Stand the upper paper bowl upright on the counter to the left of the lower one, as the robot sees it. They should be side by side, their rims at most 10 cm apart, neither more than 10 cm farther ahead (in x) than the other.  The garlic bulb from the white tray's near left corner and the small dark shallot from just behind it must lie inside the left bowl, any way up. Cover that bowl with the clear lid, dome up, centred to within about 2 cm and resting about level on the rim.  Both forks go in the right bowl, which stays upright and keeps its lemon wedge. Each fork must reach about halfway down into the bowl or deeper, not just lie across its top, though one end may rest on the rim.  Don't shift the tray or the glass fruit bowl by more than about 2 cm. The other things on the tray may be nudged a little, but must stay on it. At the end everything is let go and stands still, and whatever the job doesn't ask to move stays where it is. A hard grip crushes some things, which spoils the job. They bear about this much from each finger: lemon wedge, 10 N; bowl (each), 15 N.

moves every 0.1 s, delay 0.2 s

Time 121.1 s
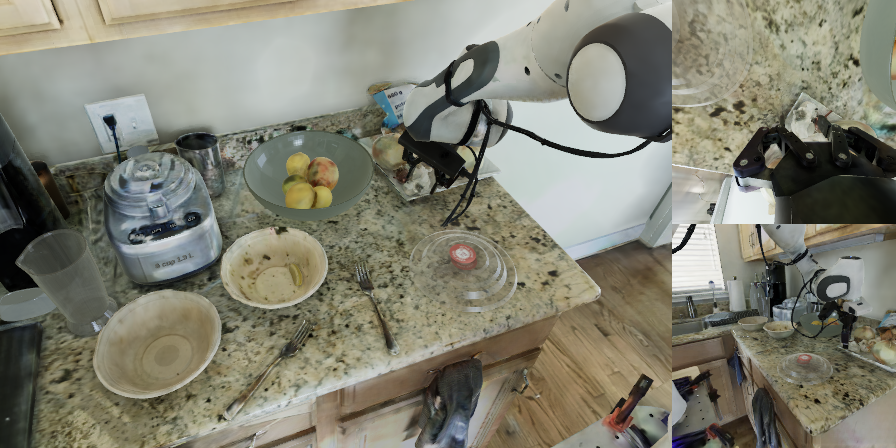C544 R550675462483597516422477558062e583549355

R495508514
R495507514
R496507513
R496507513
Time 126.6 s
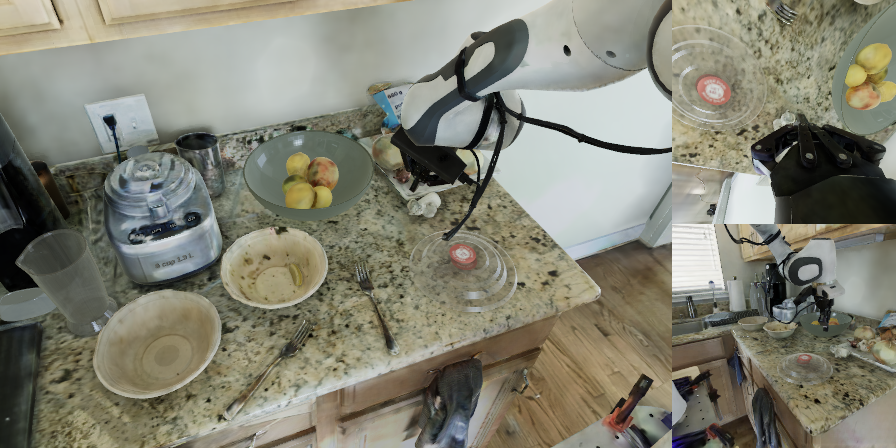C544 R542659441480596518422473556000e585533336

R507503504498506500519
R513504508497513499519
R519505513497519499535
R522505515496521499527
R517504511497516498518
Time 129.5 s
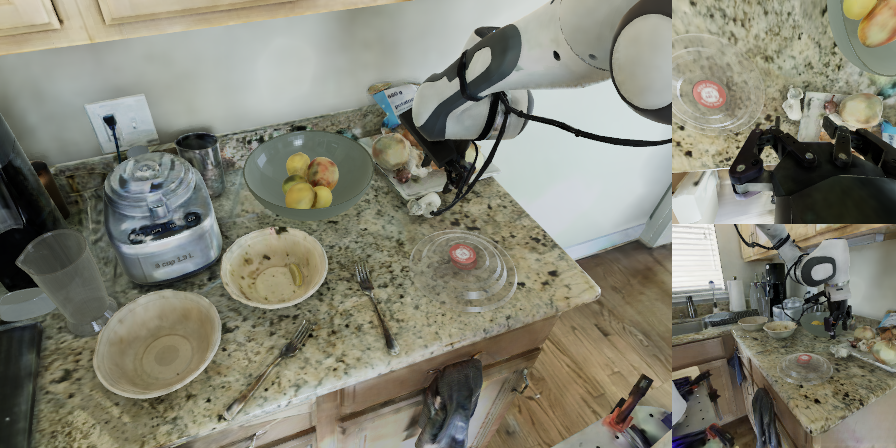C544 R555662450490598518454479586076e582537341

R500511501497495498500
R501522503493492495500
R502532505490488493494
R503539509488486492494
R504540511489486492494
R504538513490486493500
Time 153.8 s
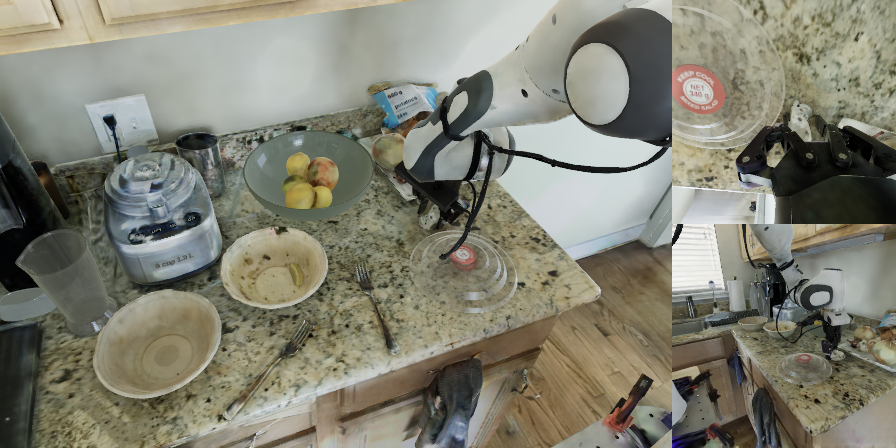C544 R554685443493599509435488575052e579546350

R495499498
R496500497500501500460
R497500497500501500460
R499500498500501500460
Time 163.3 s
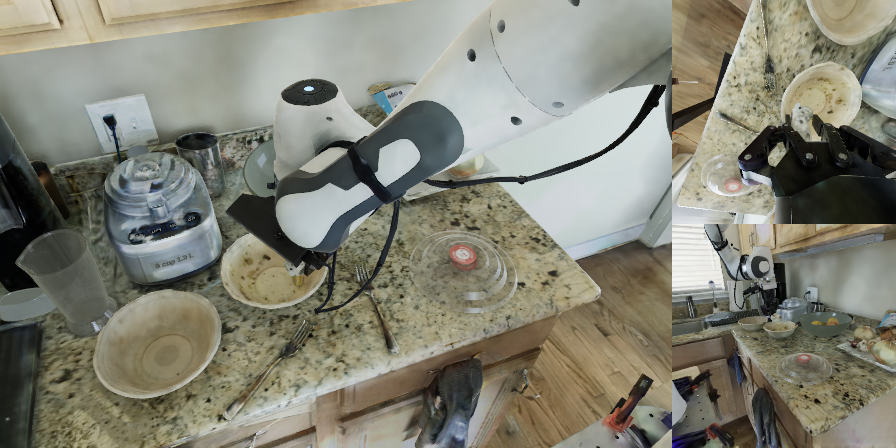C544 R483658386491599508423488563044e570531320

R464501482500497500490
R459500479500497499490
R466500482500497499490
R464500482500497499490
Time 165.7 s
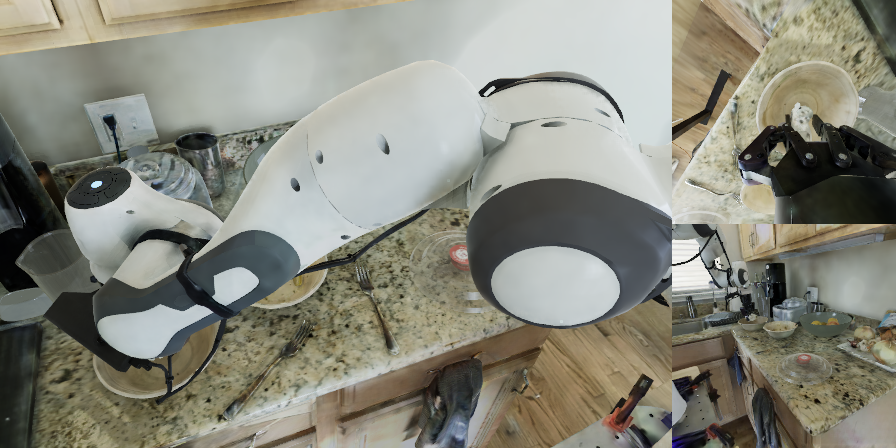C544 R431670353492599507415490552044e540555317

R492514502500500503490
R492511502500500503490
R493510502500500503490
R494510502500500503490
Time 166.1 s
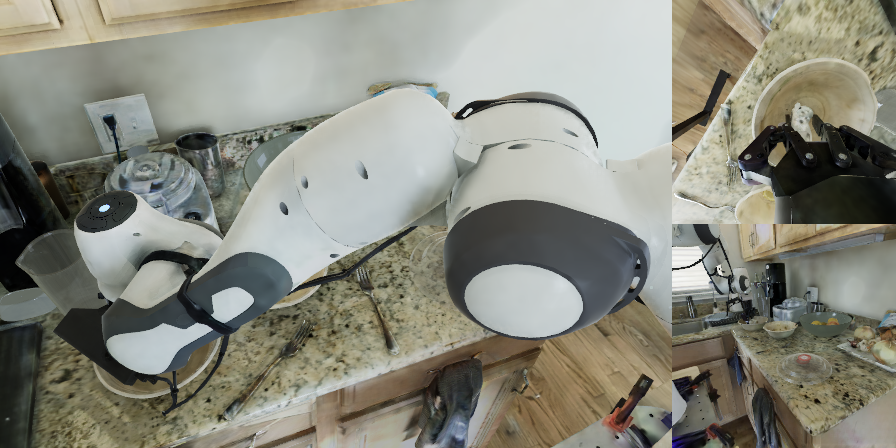C544 R430678353493600506415490552044e537560318

R494509502500500503490
R494509502
R494509502
R494508502
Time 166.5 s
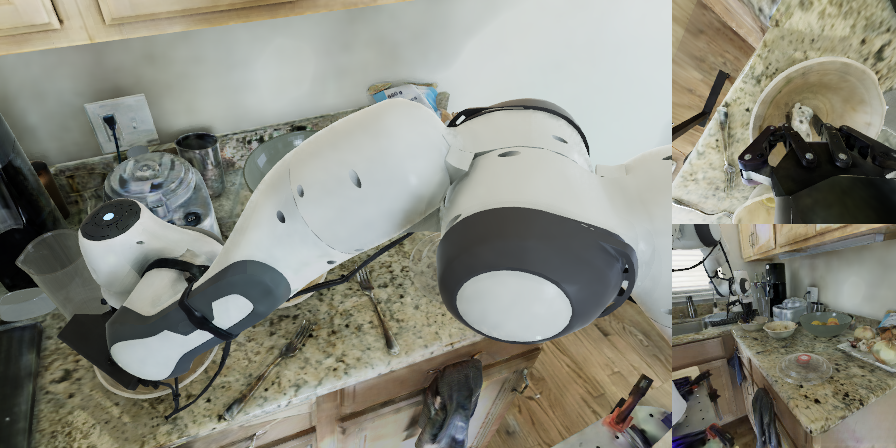C544 R430681353493600506415490552044e536562318

R494505502
R494502502
R494500502
R494499502
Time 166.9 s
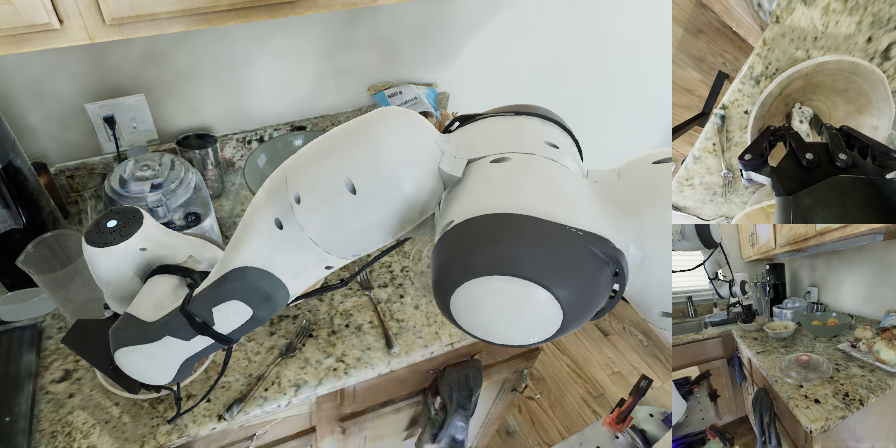C544 R430684353492600506415490552044e536563318

R496499502500500502517
R498500501500500501517
R499500501500500501517
R500501500500500501512
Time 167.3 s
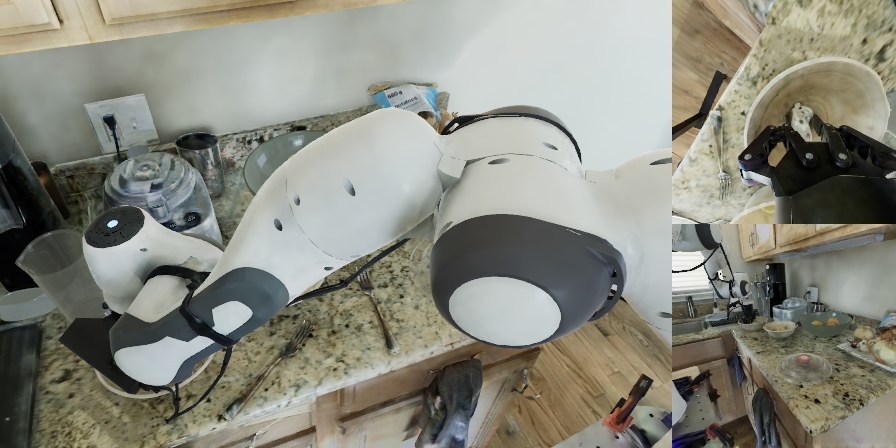C544 R429683354491599507415489552047e536563318

hold
R501502499
R502501498
R502500498
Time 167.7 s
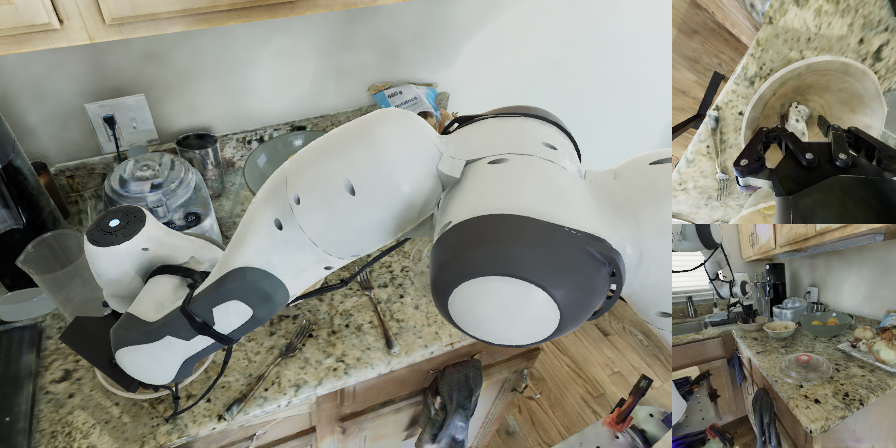C544 R428683354490599507415488552061e536563319

R501500498
R502500498
R502500499
R502500499
R502499499
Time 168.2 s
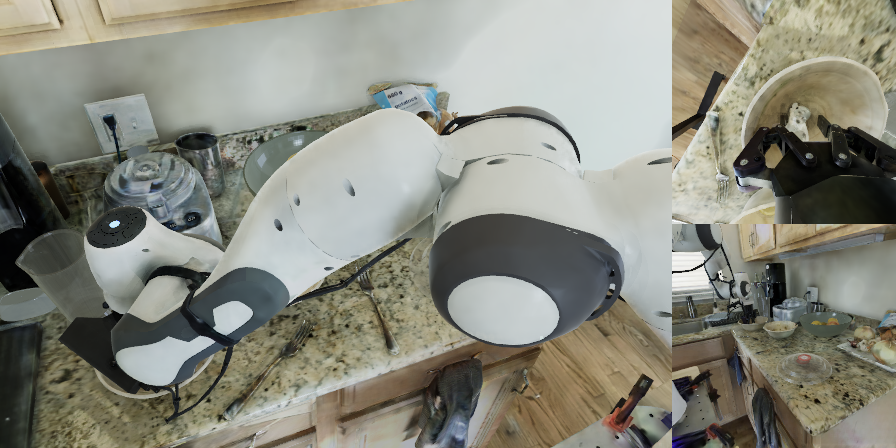C544 R428684354490599507415488552061e536563319

hold
R501498500
R501498500
R501498500
R501498500
R501498500
R501498500
R501498500
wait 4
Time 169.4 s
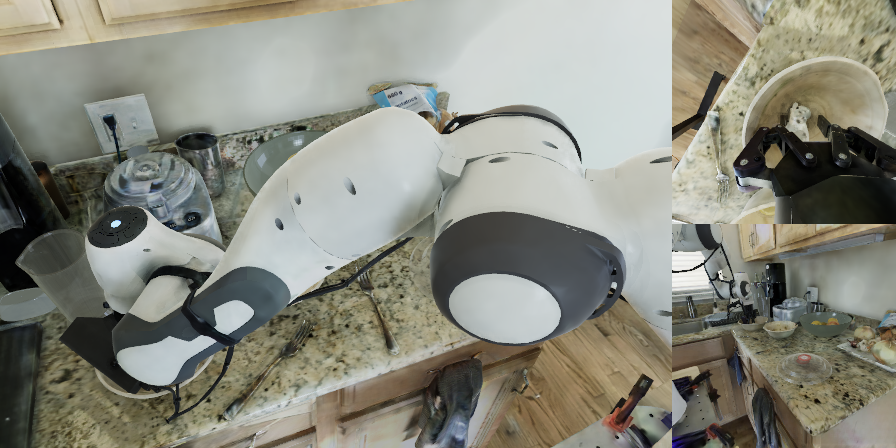C544 R428683354489599507415487552061e536563319

hold
R501489499
R502477498
R503461498
R504449497
R511442500
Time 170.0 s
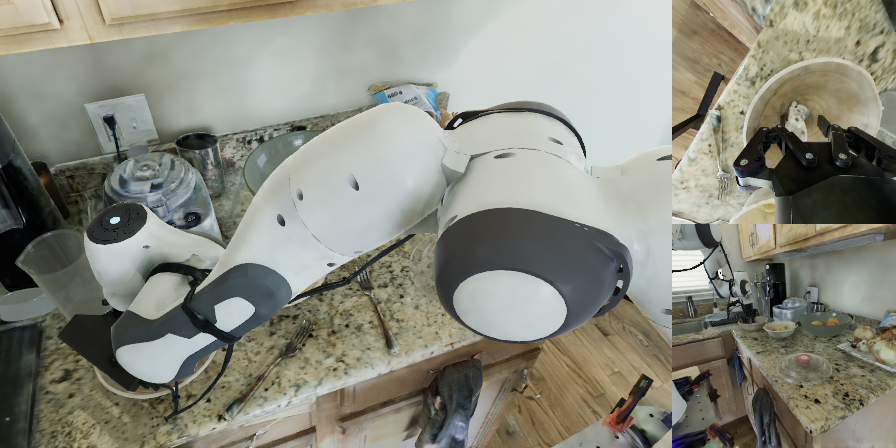C544 R428680354489599507416487552061e537561318

R517440504
R529455511500496498500
R539472518501494498500
R546486522502491498500
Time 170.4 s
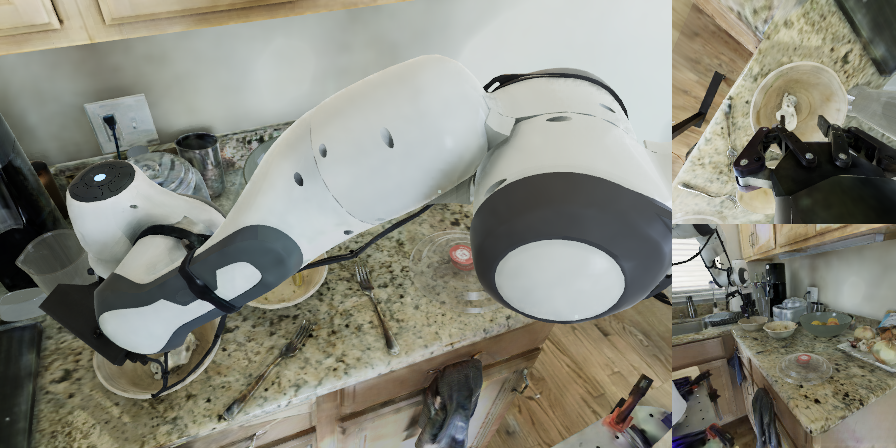C544 R429664355488599508416485552061e542553317

R536496516502492498500
R534499517502492500500
R534499518503491501500
R537499522503491501500
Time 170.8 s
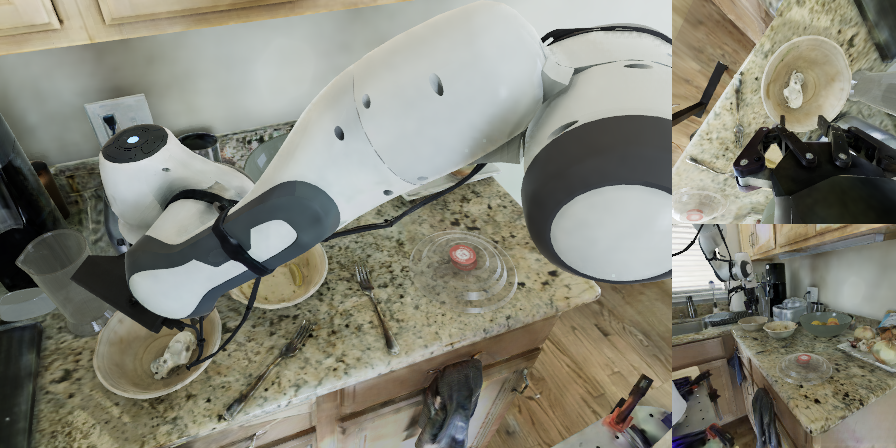C544 R440658362489599509413486548061e549545318

R531498518503492501500
R532497520503492501500
R533497522504492501500
R537497525504491501500
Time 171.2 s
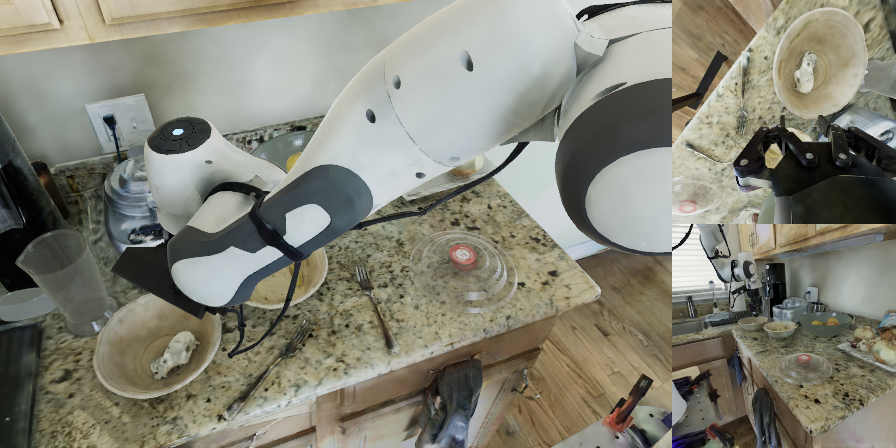C544 R449659369488599511411484542061e554541319

R530498521503493501500
R531497522503492501500
R532497524504492501500
R536497527504491501500
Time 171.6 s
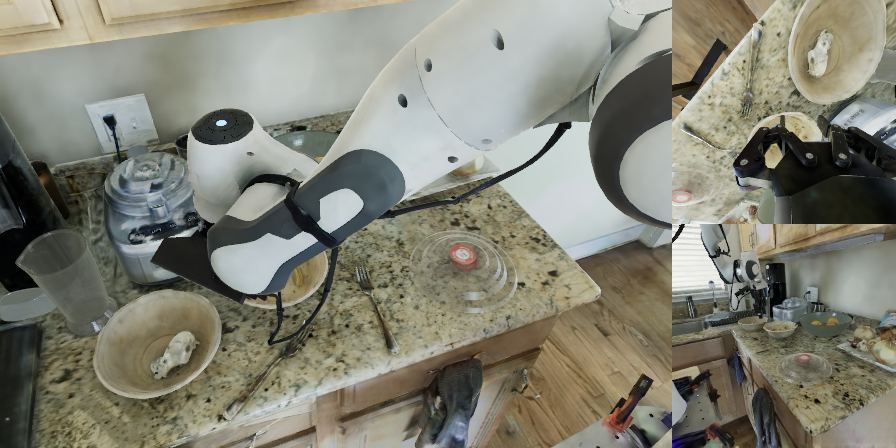C544 R459659375487598513409483537061e559537320

R529497522504493501500
R531496523504493501495
R532496524504492502495
R536496528504491502500
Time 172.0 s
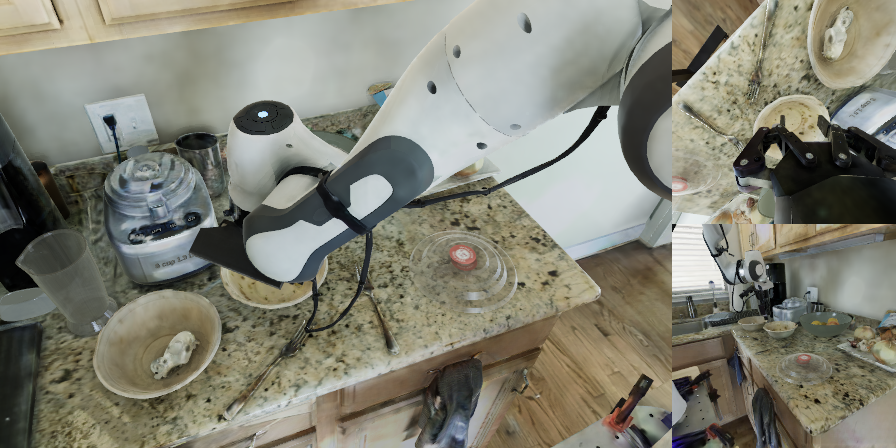C544 R468659382485598515407481531061e564534321

R529497523503493501500
R530497524503493501500
R529496524503492502500
R533496527503492502500
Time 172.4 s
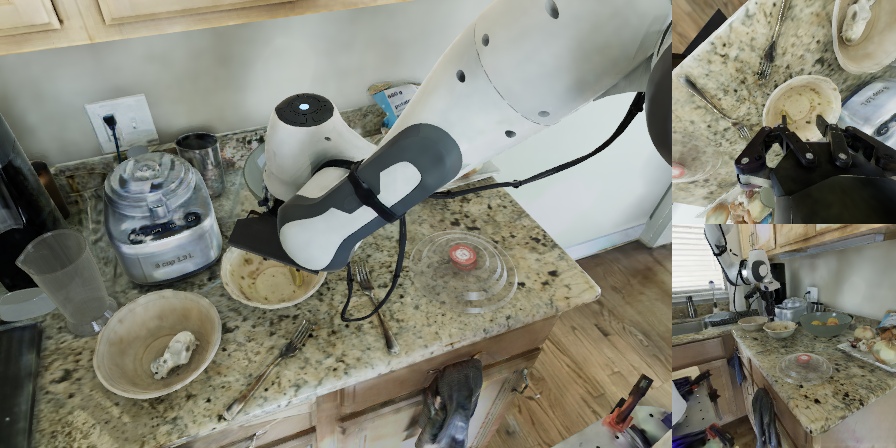C544 R478659390484597517405480524056e569532322

R526496522503493502500
R527496522503493502500
R527496523503493502500
R531497526503492503500
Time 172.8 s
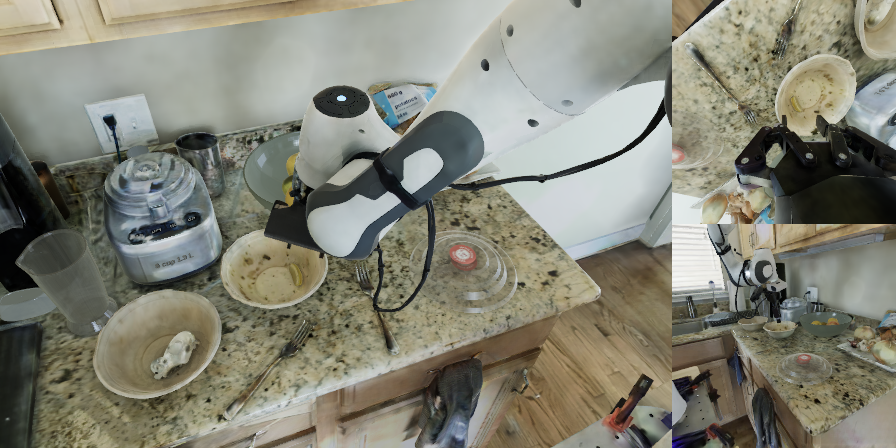C544 R488658397482596519404479518056e573530323

R525497522502494502500
R526496523502493502500
R527496524503493502500
R530496527504492503500
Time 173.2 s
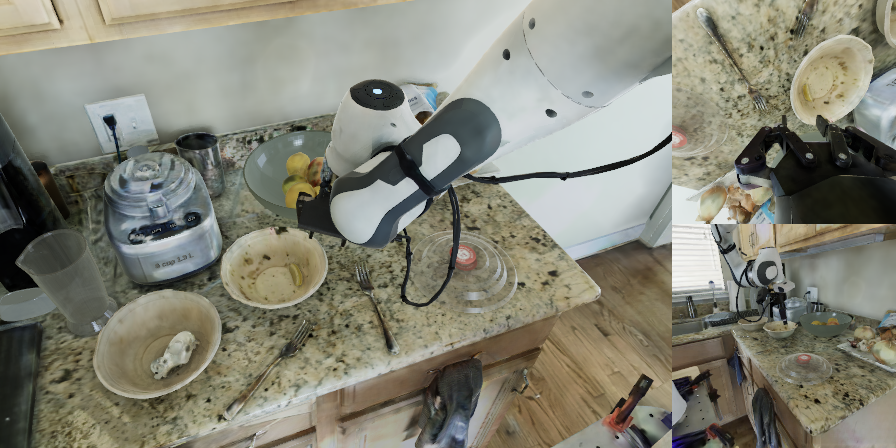C544 R498659404480596521403478512056e577529324

R524496523503494502500
R526497524503493502500
R526496526503493502500
R530497531504492503500
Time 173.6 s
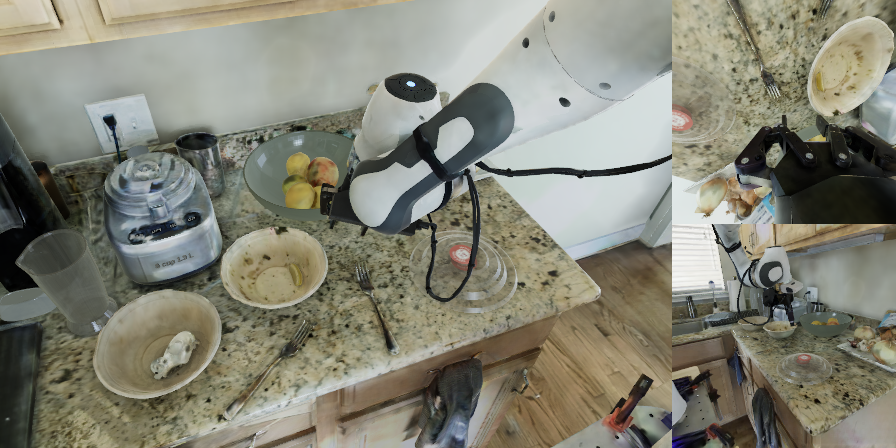C544 R507658410478595522403477505056e580529326

R524497526503494502500
R524498529503494502500
R522499532503493502500
R524500537504493502500
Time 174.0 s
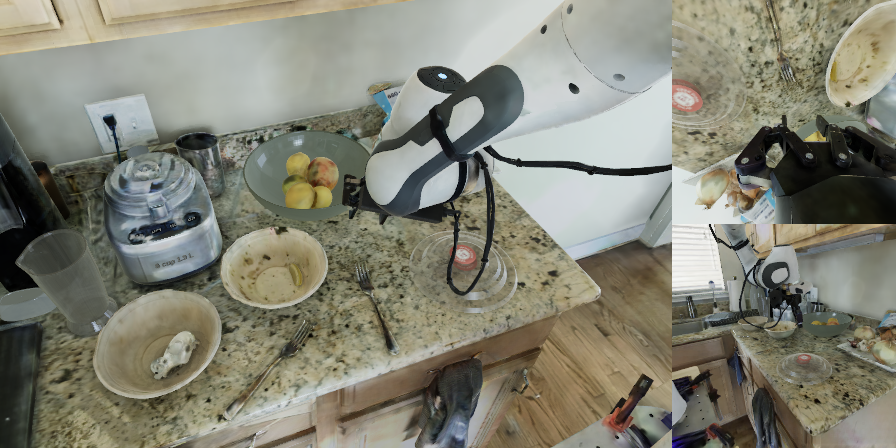C544 R516658417476594523403476499056e583528328

R517500533503495502500
R515502538503495502500
R513505542503495503500
R515506549502495503500
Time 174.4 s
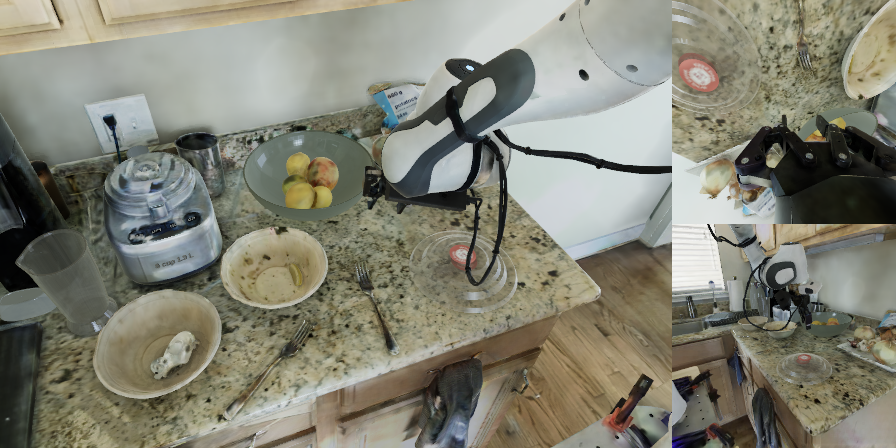C544 R525658424475594524403476494056e586529330

R510507542502496503500
R510508545501496503500
R509509546501496503500
R512509551501495503500
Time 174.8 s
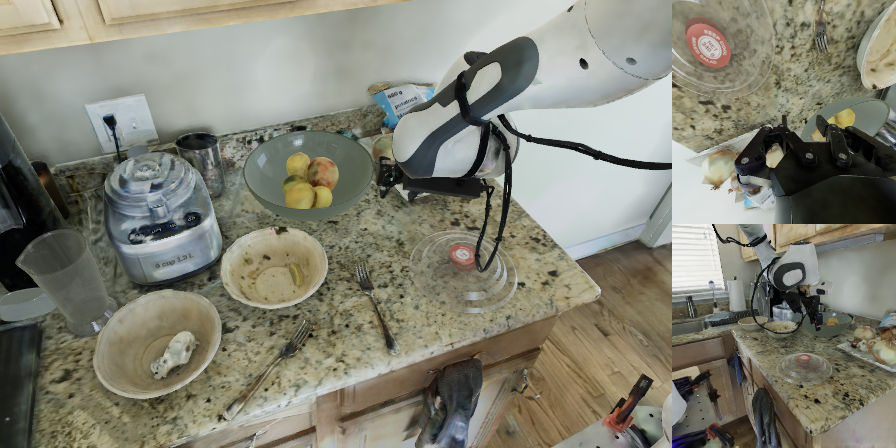C544 R532658433474593526404476490056e589530334

R508508542500496503500
R509508544500496503500
R510508546500495503500
R513508550500495503500
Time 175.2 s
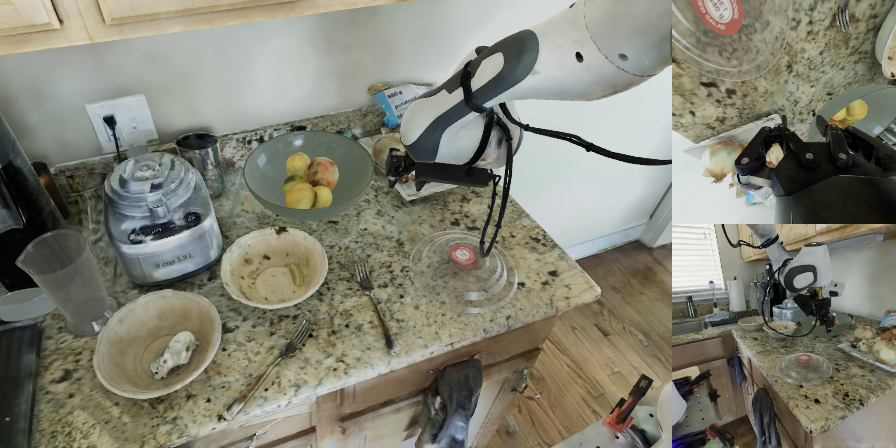C544 R537659443473592527404475487056e590534340

R509507542500496503500
R509508542500496503500
R507509540500495503500
R506508539500495503500
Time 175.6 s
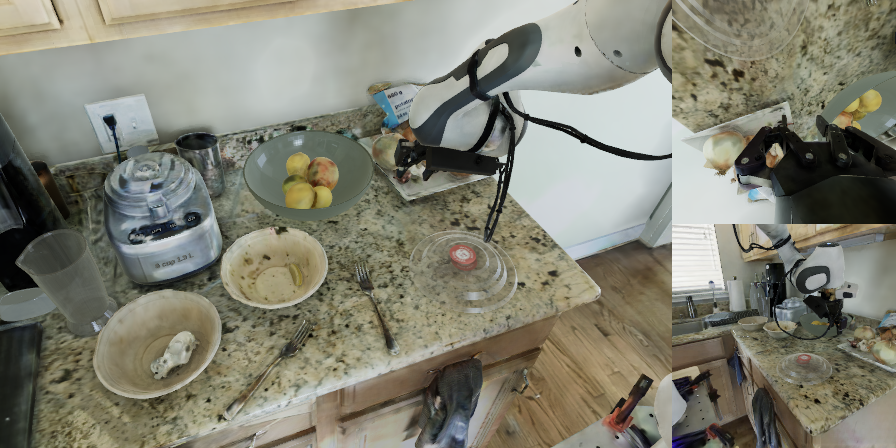C544 R542660453472592527404475484056e592537345

R506507537500496503500
R505507533500496503500
R501506526500497503500
R500506523500497503500
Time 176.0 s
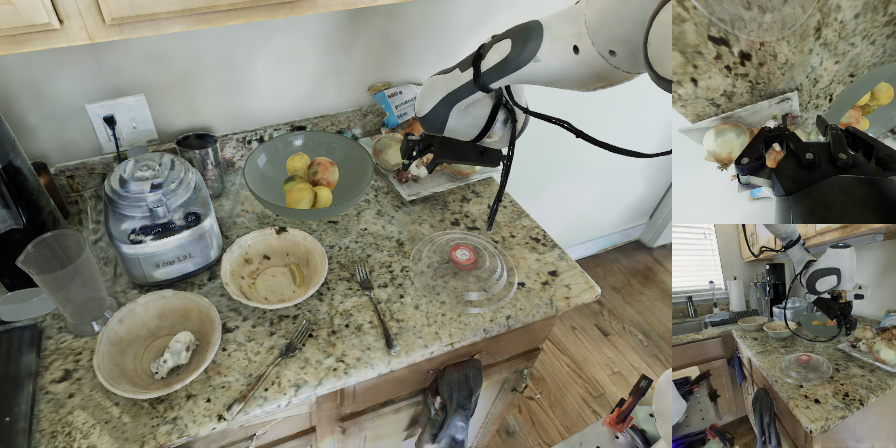C544 R546662461471592527405475482056e594541350

R499505521500497502500
R500505520500497502500
R501505520500497502500
R502505520499497502500
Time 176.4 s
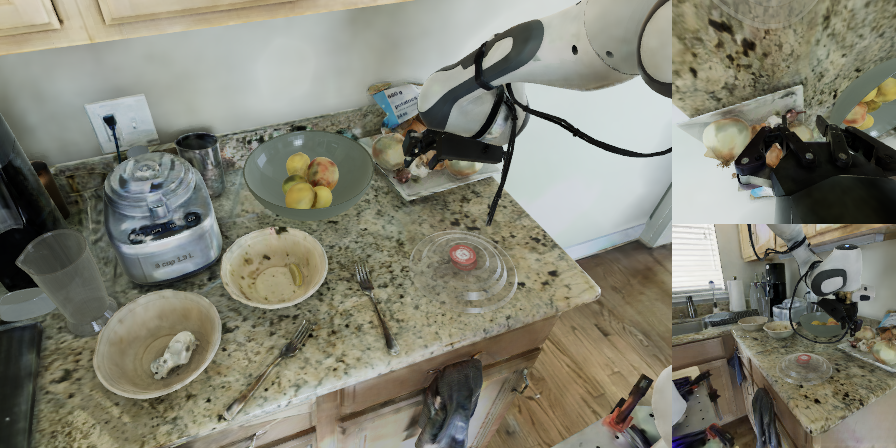C544 R547662464470591528405475481056e595543352

R503505520499497502500
R502505519499497502500
R500505517500497502500
R499505514500498502500
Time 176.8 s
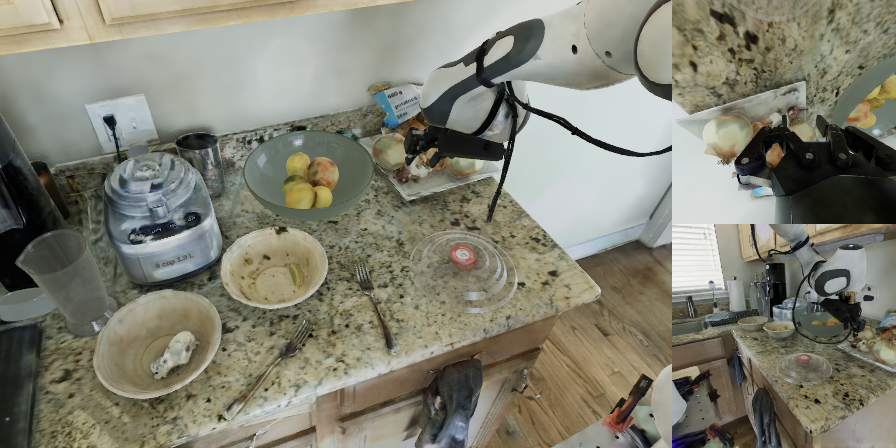C544 R548662467470591528405474480056e595544354

R498505512
R497504511
R497504511
R497503511
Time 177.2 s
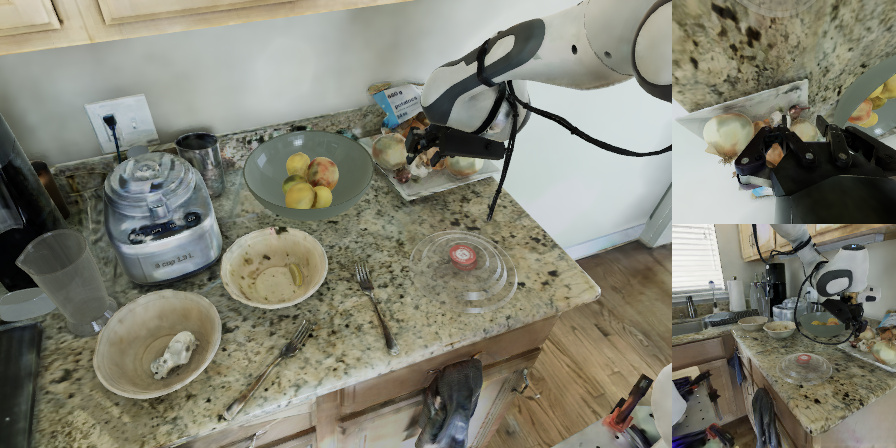C544 R549663468469591527406474480056e596545354

R498502509
R499500506
R499499503
hold
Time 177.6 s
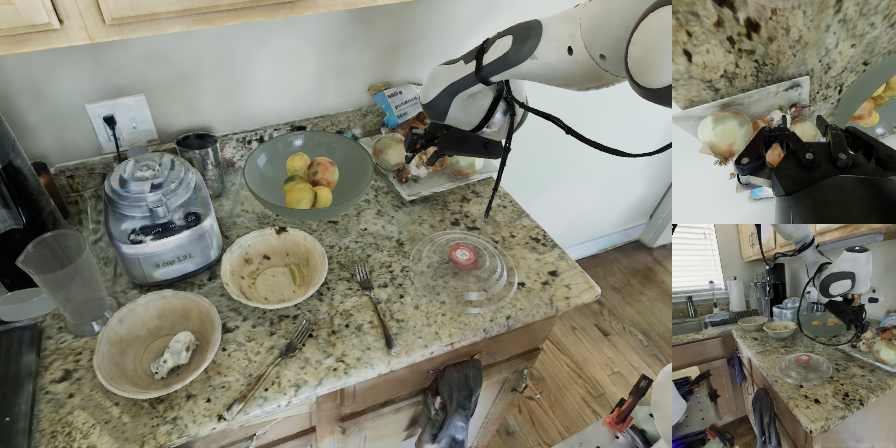C544 R548664470468591527406473478056e596547356

R499498498
R500499497
R501499497
R501499497
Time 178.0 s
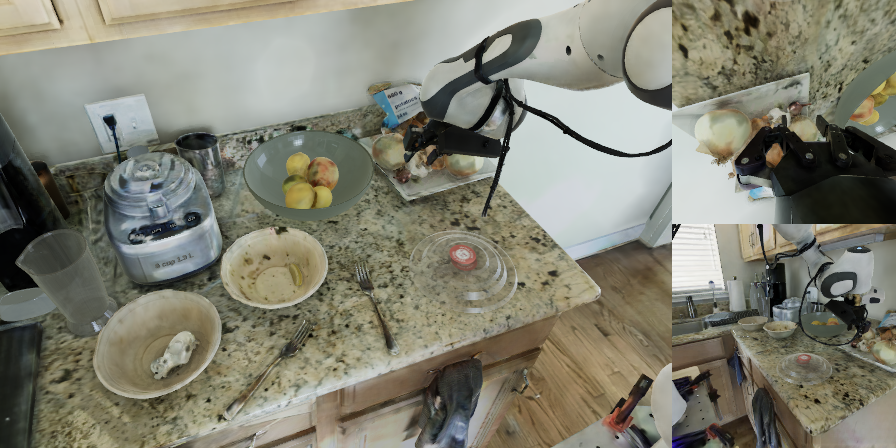C544 R548664471467591527406472478056e596548357

R501499497
R501499497
R501499497
R501499497
R501499497
R501499497
R501499498
R501499498
R501499499
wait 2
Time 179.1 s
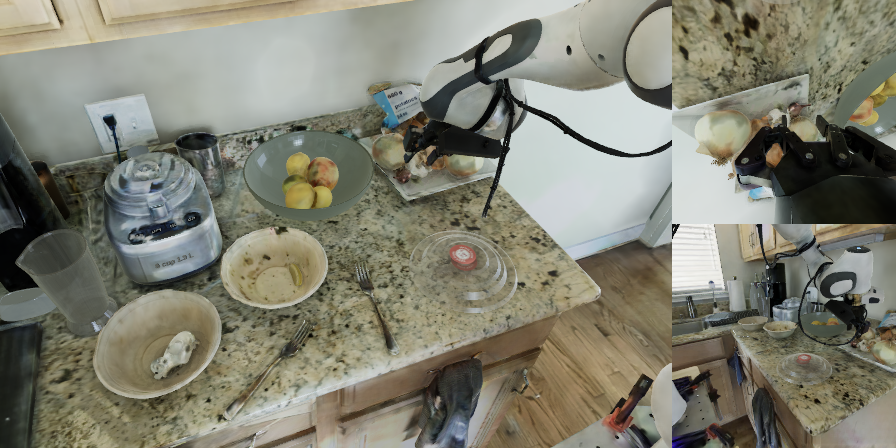C544 R548664471467591527406473478056e596547357

hold
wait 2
R498510504499502500495
R494520507499504500495
R491530511498507500495
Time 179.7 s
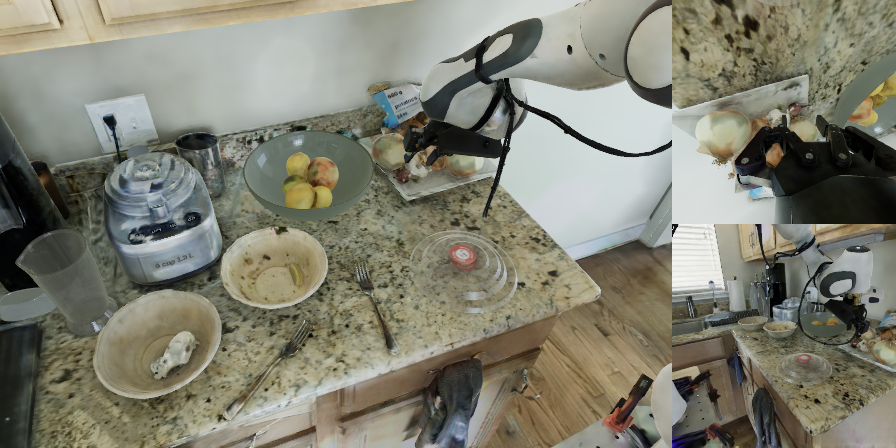C544 R548664470467591527406473478056e596547356

R488535514498508500500
R488532518500507500500
R488529520501506500500
R490524521501505500500
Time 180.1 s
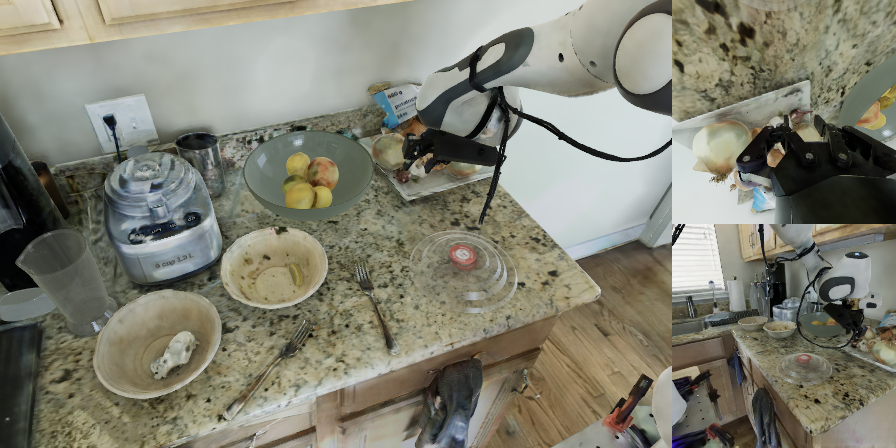C544 R547669469468592525405472483050e594550358

R492521520501504500500
R493517519502504499500
R493516518502503499500
R493515517502502499500
